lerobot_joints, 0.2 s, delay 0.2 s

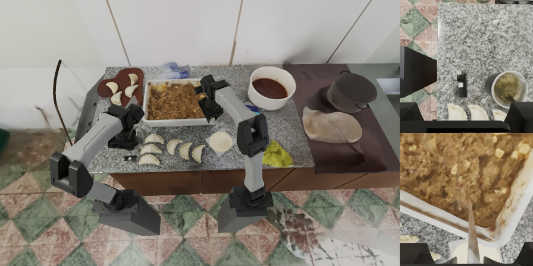R joints 23 116 104 -65 0 -1, 369 -145 118, 22 10 -97, 42 -91 0, 37. L joints -25 84 73 -85 -21 -117, 226 229 146, 6 38 -92, 100 0 7, 37. Camera -199 -46 992, 49 -3 -87, -4 -100 2
{"right_j1.pos": 23.3, "right_j2.pos": 115.9, "right_j3.pos": 104.2, "right_j4.pos": -64.6, "right_j5.pos": -0.4, "right_j6.pos": -1.4, "right_grip.pos": 50, "left_j1.pos": -25.0, "left_j2.pos": 84.1, "left_j3.pos": 73.1, "left_j4.pos": -85.2, "left_j5.pos": -21.5, "left_j6.pos": -116.8, "left_grip.pos": 49}

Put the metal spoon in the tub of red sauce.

{"right_j1.pos": 22.9, "right_j2.pos": 116.3, "right_j3.pos": 103.2, "right_j4.pos": -63.7, "right_j5.pos": -0.5, "right_j6.pos": -2.6, "right_grip.pos": 20, "left_j1.pos": -25.0, "left_j2.pos": 84.1, "left_j3.pos": 73.1, "left_j4.pos": -85.2, "left_j5.pos": -21.5, "left_j6.pos": -116.8, "left_grip.pos": 54}
